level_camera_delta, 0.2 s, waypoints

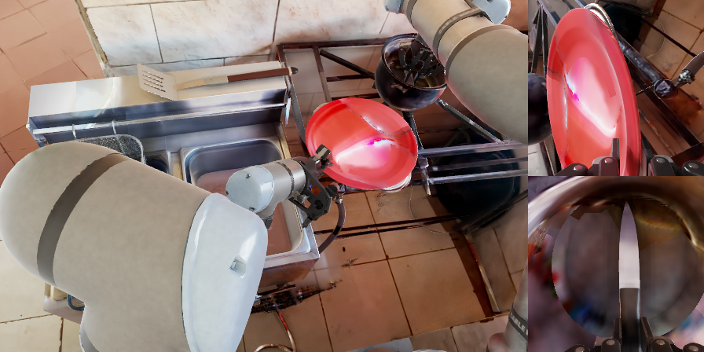R 443 711 703, -5 99 -14, 94 0 -35, 19. L 196 739 438, 60 61 53, -42 79 -44, 21. Camera 1630, 6 87 48, 100 -7 0

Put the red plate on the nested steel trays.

R499524496512500496513 L500501501500500500501
